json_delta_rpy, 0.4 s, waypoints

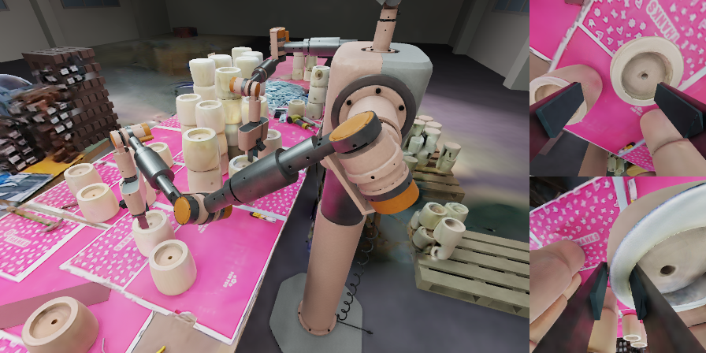R 386 -88 263, 9 -8 -99, 35 94 -4, 23. L 634 294 198, 0 1 -100, 62 -78 -1, 78. Camera 53 746 806, 26 -77 -58, -95 -32 0

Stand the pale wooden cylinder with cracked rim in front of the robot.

{"right": {"position": {"x": -20.6, "y": 98.6, "z": -110.0}, "rotation": {"roll": 0.1, "pitch": -3.8, "yaw": 16.9}, "grip": 0.00}, "left": {"position": {"x": -1.0, "y": 0.1, "z": -2.1}, "rotation": {"roll": 0.1, "pitch": 0.8, "yaw": 0.1}}}
